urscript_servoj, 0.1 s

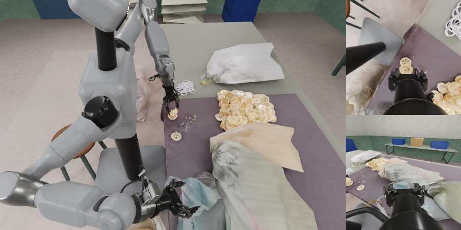R joints -131 51 110 122 51 -33 -53, 306 -444 254, 76 33 -56, 40 -92 2, 88. L joints 115 31 -57 -138 87 -37 13, 274 150 58, 15 -25 -96, 86 51 0, 59. Camera 216 -725 991, 4 67 -74, 100 -6 0
servoj([-2.2897, 0.8964, 1.9274, 2.1293, 0.8853, -0.5698, -0.9169]) # right
rq_move(0) # right
servoj([2.0077, 0.5346, -0.9881, -2.4140, 1.5244, -0.6434, 0.2215]) # left
rq_move(84) # left

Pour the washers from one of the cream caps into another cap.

servoj([1.9576, 0.3499, -0.8432, -2.4269, 1.7906, -0.5717, 0.1072]) # left
rq_move(114) # left
